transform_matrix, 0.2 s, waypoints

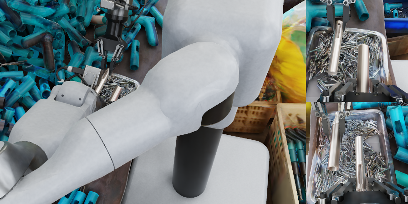R 303 -105 69, 6 62 -79, 100 -10 0, 17. L 262 -5 56, -5 -56 -83, -100 10 -1, 21. Camera -6 581 992, 13 -55 -82, -97 -23 0
right matrix: 0.075 0.995 0.065 0.303 0.782 -0.099 0.615 -0.105 0.619 0.005 -0.786 0.069; gripper: 0.017
left matrix: -0.084 -0.995 -0.051 0.262 -0.823 0.099 -0.560 -0.005 0.562 -0.005 -0.827 0.056; gripper: 0.021

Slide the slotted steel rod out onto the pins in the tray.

right matrix: 0.074 0.995 0.065 0.307 0.781 -0.099 0.616 -0.093 0.620 0.005 -0.785 0.065; gripper: 0.000
left matrix: -0.083 -0.995 -0.054 0.262 -0.825 0.099 -0.556 -0.007 0.558 -0.002 -0.830 0.050; gripper: 0.000
